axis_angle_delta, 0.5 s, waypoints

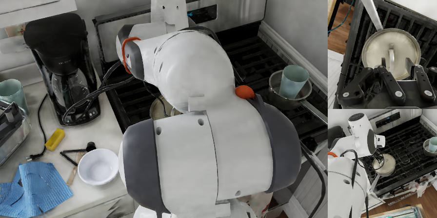R 422 -52 239, -1 -3 -100, 86 51 -2, 44. Camera -243 115 969, 64 -14 -76, -22 -98 -1

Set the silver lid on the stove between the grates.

position: 1.6 -4.1 0.1; rotation: 0.55 -0.33 -0.77 2.5; gripper: 4.5
